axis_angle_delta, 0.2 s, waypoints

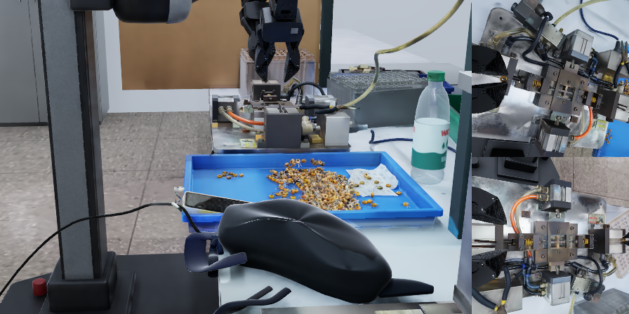R 267 -134 183, 0 50 -87, 100 0 0, 36. L 275 159 170, 9 -47 -88, -97 -26 4, 8. Camera 83 -1485 417, 7 95 -29, 100 -7 0

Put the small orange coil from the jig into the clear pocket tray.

right rotation: -0.40 -0.38 -0.84 0.1; gripper: 3.7
left position: -0.6 4.2 1.2; rotation: 0.60 -0.26 0.75 3.3; gripper: 0.0
